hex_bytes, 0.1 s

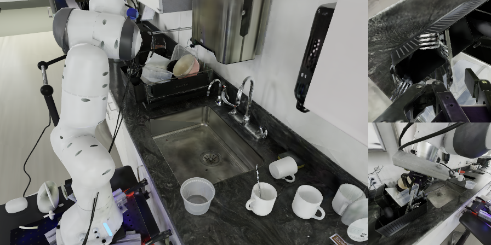R -259 531 1244, 3 93 37, 4 -37 93, 32. Camera 780, 0 59 81, 100 0 0

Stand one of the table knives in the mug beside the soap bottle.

8007FD80C8008008009DF
